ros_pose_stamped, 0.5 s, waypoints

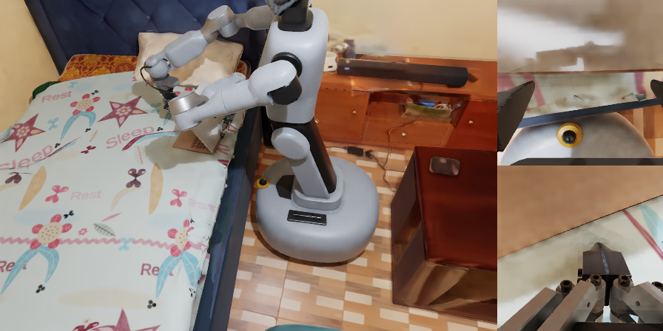R 547 -99 251, -21 15 -97, 42 91 5, 0. L 312 -75 244, 27 -3 -96, -11 -99 0, 98. Camera -147 1185 1489, 18 -64 -75, -98 -21 -6
right_pose: {position: {x: 0.5474, y: -0.0992, z: 0.2507}, orientation: {x: -0.211, y: -0.969, z: -0.051, w: 0.120}}
right_gripper: {position: 0.0000}
left_pose: {position: {x: 0.3119, y: -0.0752, z: 0.2439}, orientation: {x: 0.989, y: -0.054, z: 0.138, w: 0.007}}
left_gripper: {position: 0.0984}

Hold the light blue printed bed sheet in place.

right_pose: {position: {x: 0.5467, y: -0.0992, z: 0.2424}, orientation: {x: -0.210, y: -0.968, z: -0.055, w: 0.124}}
left_pose: {position: {x: 0.3099, y: -0.0767, z: 0.2353}, orientation: {x: 0.989, y: -0.056, z: 0.137, w: 0.008}}
